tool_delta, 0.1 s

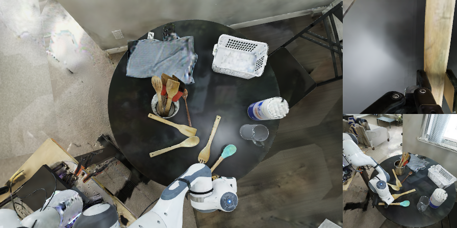R 216 973 -272, 0 100 0, -75 0 66, 18. Camera 1005, 0 100 8, 100 0 0

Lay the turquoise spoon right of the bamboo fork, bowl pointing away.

R501492508501501500482
